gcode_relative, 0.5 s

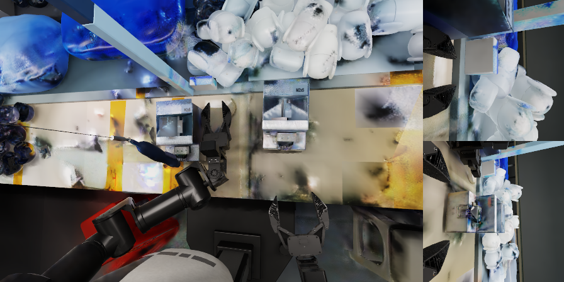R 217 -250 119, 96 16 -22, 15 -99 -6, 92. L 493 1 35, 97 10 -22, 9 -99 -4, 43. Camera 309 -210 849, 7 27 -96, 2 -96 -27

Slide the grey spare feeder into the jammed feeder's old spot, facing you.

T1 G91 G1 X0.0 Y0.0 Z0.0 A0.0 B0.0 C0.0 S92.0
T2 G91 G1 X-21.2 Y-49.1 Z43.1 A0.4 B0.2 C-6.1 S92.0
